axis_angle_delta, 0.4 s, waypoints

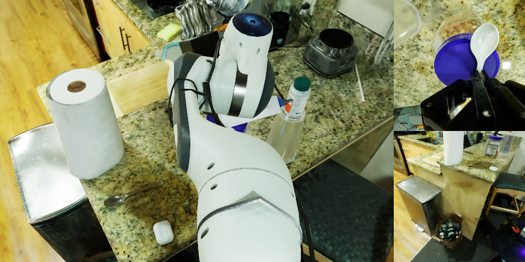R 725 -106 191, 28 8 -96, -27 96 0, 7. Camera 150 -5 825, 64 -4 -77, -7 -100 0

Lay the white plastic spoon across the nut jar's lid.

position: 0.2 0.1 0.1; rotation: -0.24 -0.77 0.59 0.2; gripper: 0.5
